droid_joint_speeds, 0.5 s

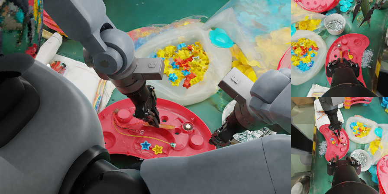R joints -116 -44 51 113 64 -14 -22, 380 -181 127, 5 33 -94, 99 -10 2, 33. L joints -39 -71 109 -107 -106 20 -17, 378 -21 40, 15 -31 -94, -91 -42 0, 12. Camera -171 -357 1126, 46 31 -83, 56 -83 0

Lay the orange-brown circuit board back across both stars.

[0.00, 0.00, 0.00, 0.00, 0.00, 0.00, 0.00, 0.68, -0.01, -0.06, 0.03, -0.09, 0.22, 0.01, 0.11, 0.92]
